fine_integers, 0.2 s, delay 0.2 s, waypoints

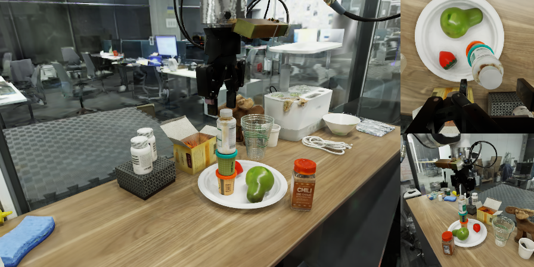R 624 -2 214, 1 1 -100, -4 100 1, 60. Camera 289 432 376, 63 -68 -37, -74 -67 -4
62447,-213,21394,-655,31328,133,6020

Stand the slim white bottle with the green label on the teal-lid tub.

56566,-493,26272,-530,31390,-14,6009
